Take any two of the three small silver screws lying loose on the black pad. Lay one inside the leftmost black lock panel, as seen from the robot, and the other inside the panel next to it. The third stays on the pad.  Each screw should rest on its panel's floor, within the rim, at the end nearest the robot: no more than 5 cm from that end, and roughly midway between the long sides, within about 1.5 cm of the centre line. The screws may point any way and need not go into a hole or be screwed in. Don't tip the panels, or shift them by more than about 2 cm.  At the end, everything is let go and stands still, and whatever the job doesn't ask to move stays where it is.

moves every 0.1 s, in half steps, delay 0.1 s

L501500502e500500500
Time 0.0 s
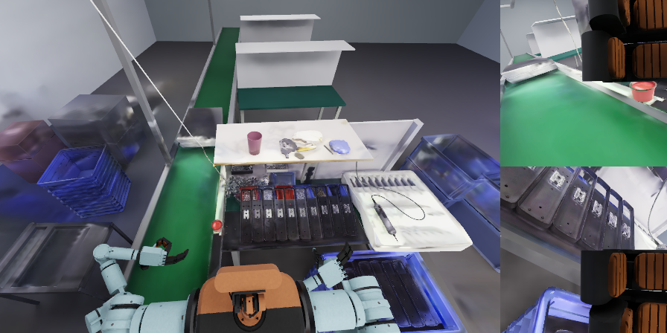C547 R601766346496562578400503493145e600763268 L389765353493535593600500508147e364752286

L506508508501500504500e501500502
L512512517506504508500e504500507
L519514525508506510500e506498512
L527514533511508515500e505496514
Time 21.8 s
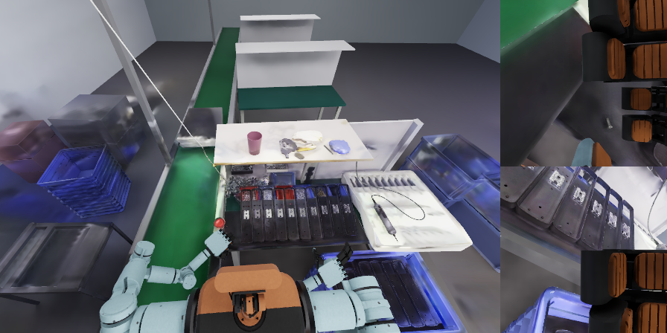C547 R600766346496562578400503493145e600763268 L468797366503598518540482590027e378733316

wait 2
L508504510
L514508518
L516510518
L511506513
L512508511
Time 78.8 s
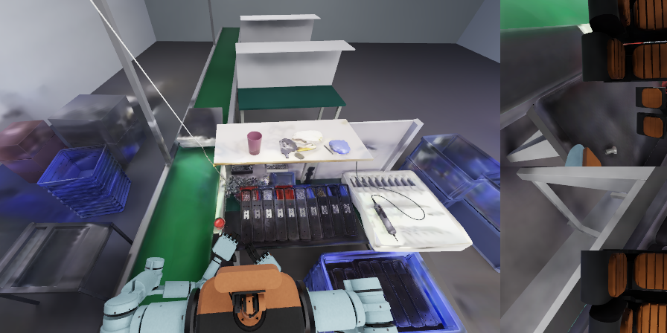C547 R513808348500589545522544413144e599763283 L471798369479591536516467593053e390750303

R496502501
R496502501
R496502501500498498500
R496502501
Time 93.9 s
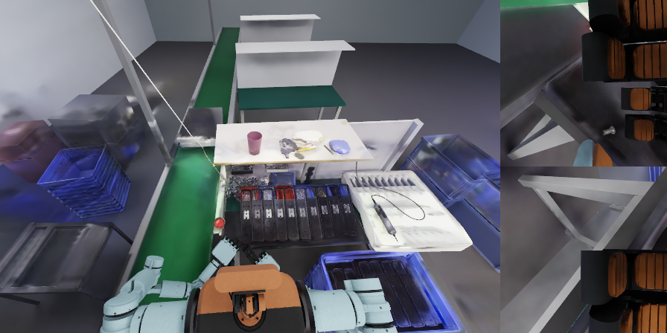C547 R510809347495590544530544415144e601762287 L473802364485590541533466588029e387748305

L497500505501516502500
L497500505503518503500
L497498505503508503500
L499498506501508502500
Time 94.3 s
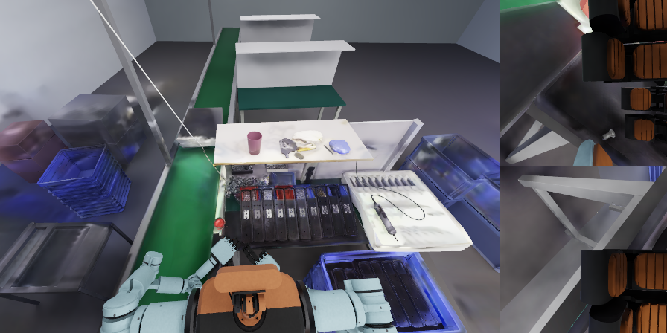C547 R510809347495590544530544415144e601762287 L473802366488589544544465583029e385744309

L501500504501516502500
L499500506503516503500
L499500504504510501500
L499500504503510503500
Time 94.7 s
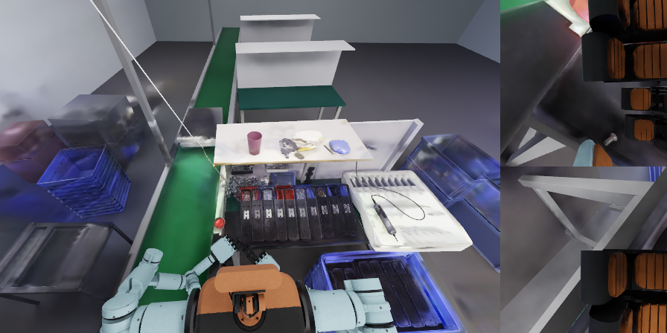C547 R510809347495590544530544415144e601762287 L472803366491588546552465578029e384742311

L499500504501514502500
L499498506503516503500
L499500504503510503500
hold
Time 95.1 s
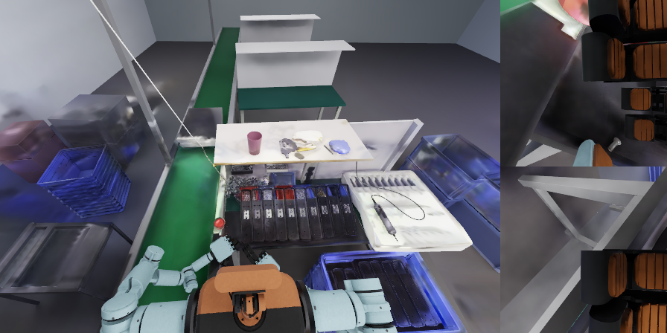C547 R510809347495590544530544415144e601762287 L472803367494587548560465572029e384740313

hold
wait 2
L500500500500500500493
L502500499500500500493
L503502497
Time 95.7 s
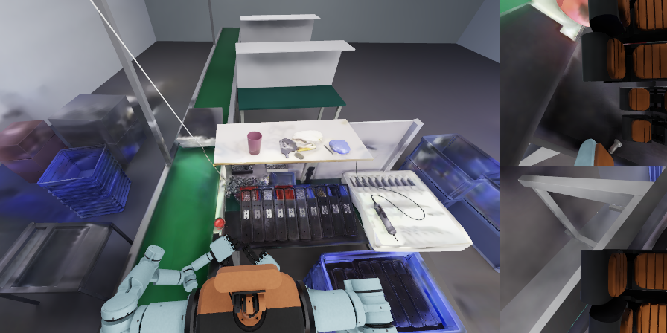C547 R510809347495590544530544415144e601762287 L472803367494587548560465571021e384740314

L503504497
L503504497
L500504498
L499502498
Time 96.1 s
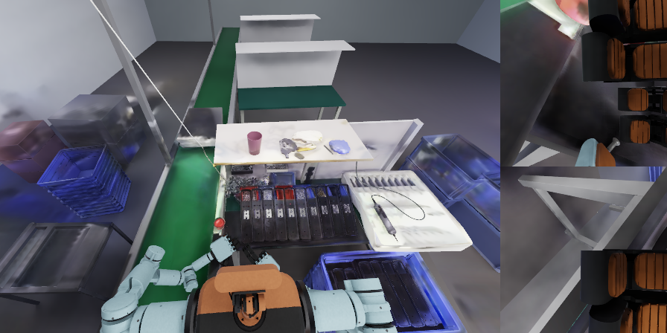C547 R510809347495590544530544415144e601762287 L472803367494587549560464571021e385740313

L497500495
hold
hold
hold
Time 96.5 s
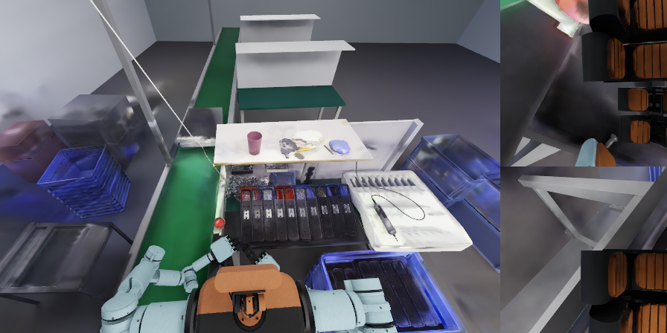C547 R510809347495590544530544415144e601762287 L473803366495587549560464571021e385740313

hold
hold
L498502500
L498504501
L498504501
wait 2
L499500498
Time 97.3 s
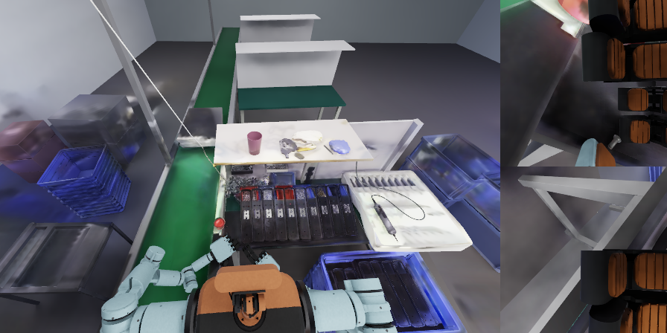C547 R510809347495590544530544415144e601762287 L472804367495587549560464571021e385740313

L497502495
L497502497
hold
L497500497
L497500495
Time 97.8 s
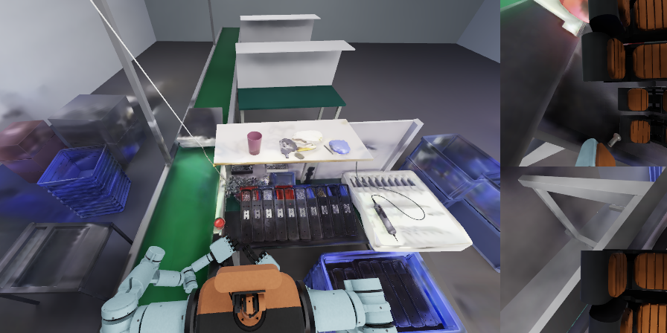C547 R510809347495590544530544415144e601762287 L472804366495587549560464571022e384740313

hold
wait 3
L498500501
L497500503
hold
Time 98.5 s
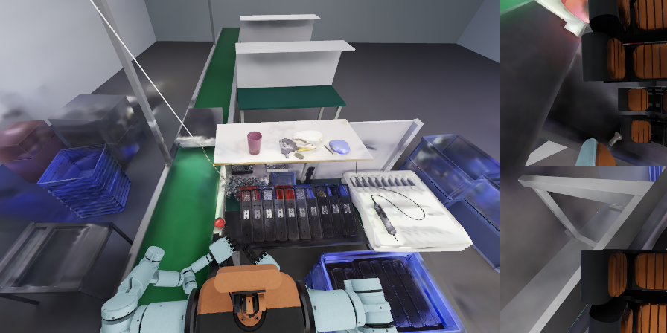C547 R510809347495590544530544415144e601762287 L471804366495587549560464571022e384740313

hold
L498500501
L496500499
L497500497
hold
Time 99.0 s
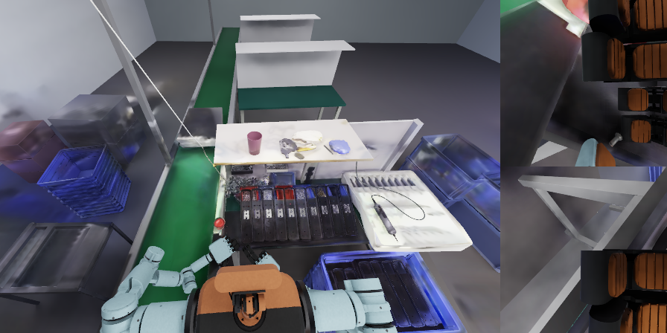C547 R510809347495590544530544415144e601762287 L471804366495587549560464571022e384740313

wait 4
L498500500
L499500498
L499500498
L497500497
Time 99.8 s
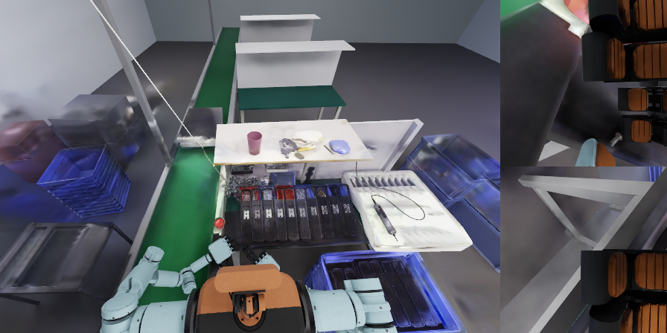C547 R510809347495590544530544415144e601762287 L470804365495587549560464571022e383740313

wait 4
L502500500
L503500503
L503498505
hold
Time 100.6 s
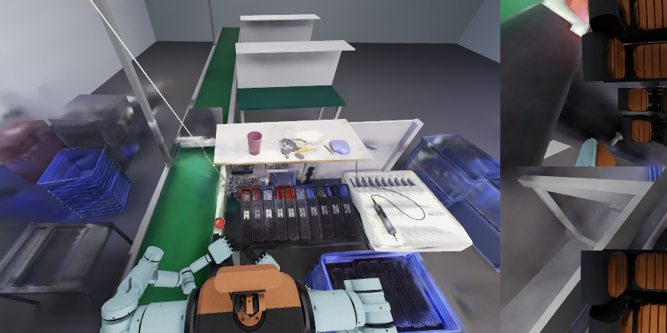C547 R510809347495590544530544415144e601762287 L470804365495587548560464571022e383740313

L501500502
L503502503
L503502503
hold
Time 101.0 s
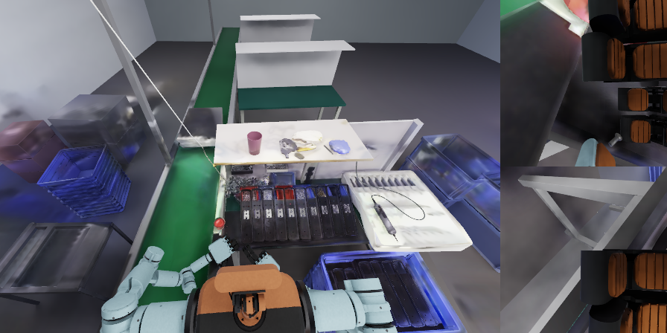C547 R510809347495590544530544415144e601762287 L471804366495587548560464571021e384740313

hold
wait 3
L501500502
L503500505
L501500502
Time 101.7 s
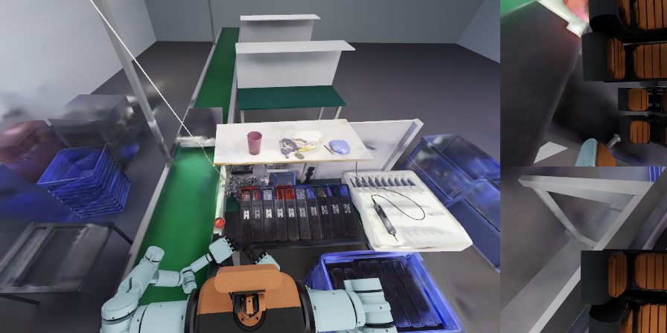C547 R510809347495590544530544415144e601762287 L471804366495587548560464571021e384740313

L501500502
L500500502
hold
hold
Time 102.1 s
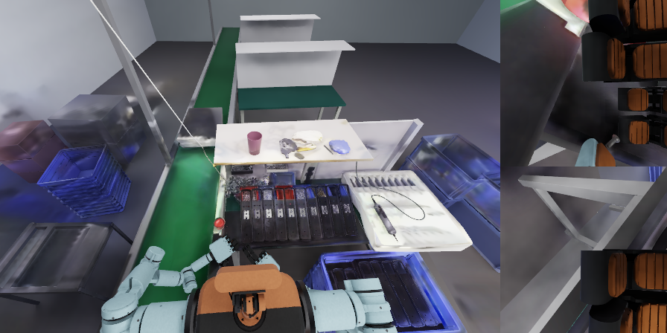C547 R510809347495590544530544415144e601762287 L471804366495587548560464571020e384740313

L502498499500500500495
L500500500500500500495
hold
hold
hold
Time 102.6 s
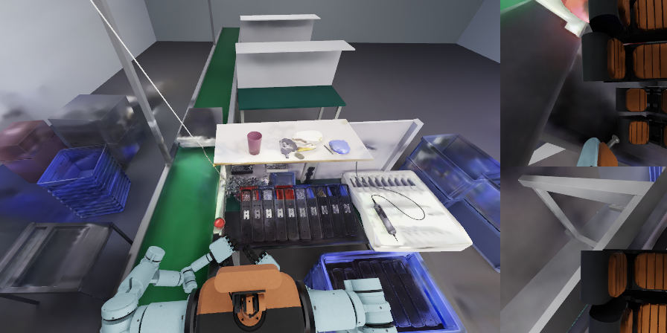C547 R510809347495590544530544415144e601762287 L471804366495587548560464571017e384740313

hold
hold
hold
hold
hold
L500502500
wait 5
L500502500500500500495
L500504500500500500495
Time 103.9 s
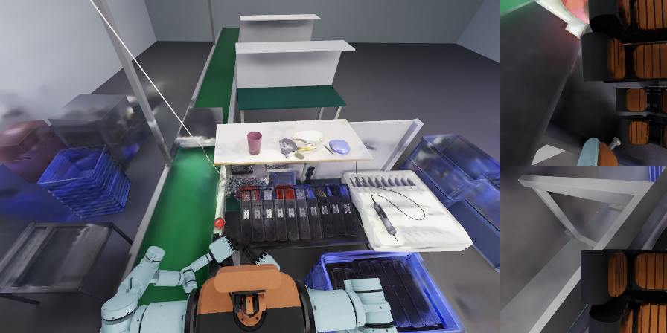C547 R510809347495590544530544415144e601762287 L471804367495587549560464571014e385740313

hold
hold
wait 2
L500498500
L500494500
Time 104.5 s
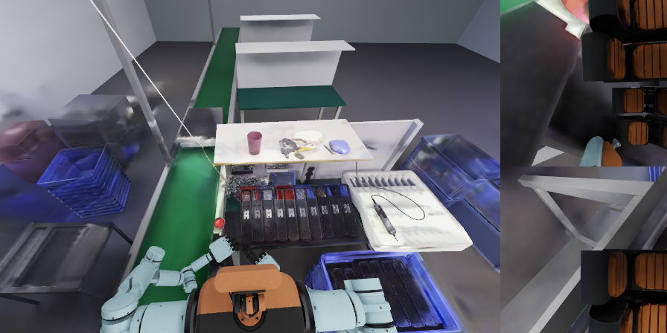C547 R510809347495590544530544415144e601762287 L471804367495587549560464571011e385740313

L500492502
L501490504
L500490510
L499490514
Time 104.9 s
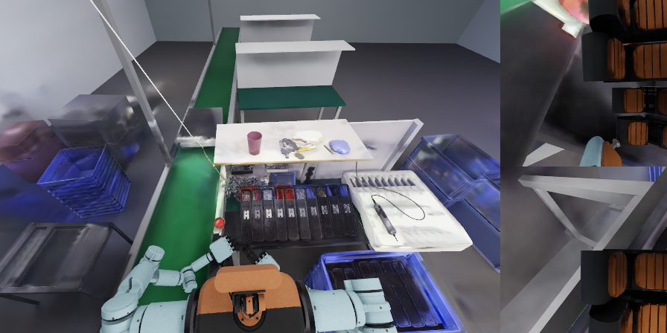C547 R510809347495590544530544415144e601762287 L472803366495587548561464571011e384740313

L500494510
L501498506
L501498504
L499498504
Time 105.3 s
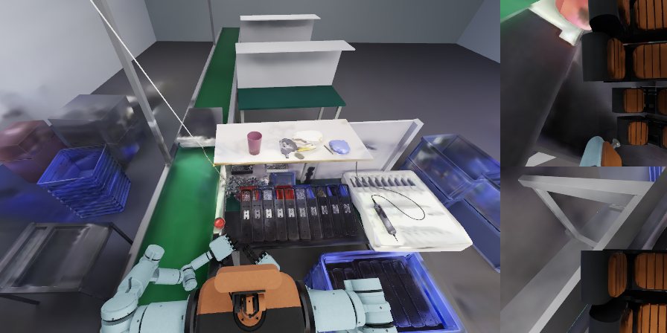C547 R510809347495590544530544415144e601762287 L471802368495587548561464571011e384739314

L499498504
L501498506
L501500506
L499500506
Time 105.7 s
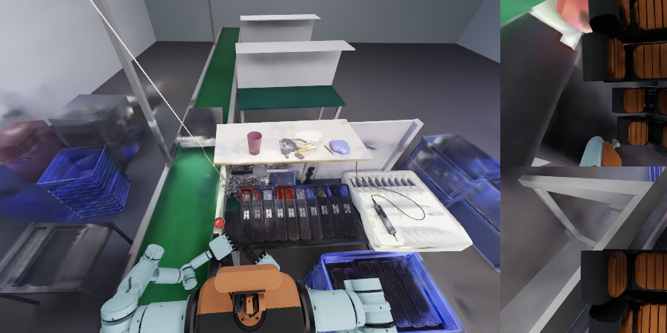C547 R510809347495590544530544415144e601762287 L470803370494587548561465571011e384738315

hold
hold
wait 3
R511496498 L502496500
R521492497 L504494501498498500500
